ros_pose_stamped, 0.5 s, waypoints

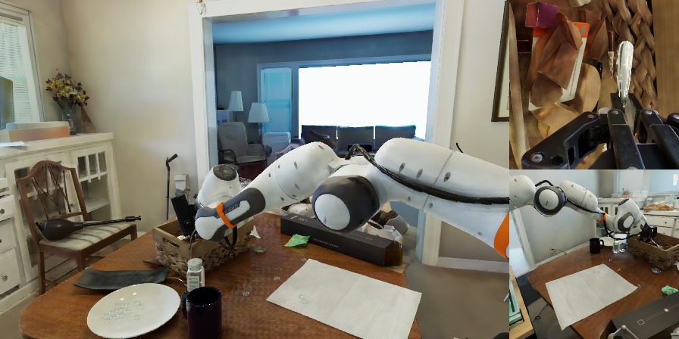R 889 -297 89, 58 -30 -75, 65 -39 66, 8. Camera 217 545 533, 45 -87 -20, -89 -46 -1
pose: {position: {x: 0.8889, y: -0.2965, z: 0.0894}, orientation: {x: 0.812, y: 0.468, z: 0.189, w: 0.295}}
gripper: {position: 0.0083}

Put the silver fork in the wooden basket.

pose: {position: {x: 0.8942, y: -0.2955, z: 0.0732}, orientation: {x: 0.816, y: 0.460, z: 0.192, w: 0.293}}
gripper: {position: 0.0000}
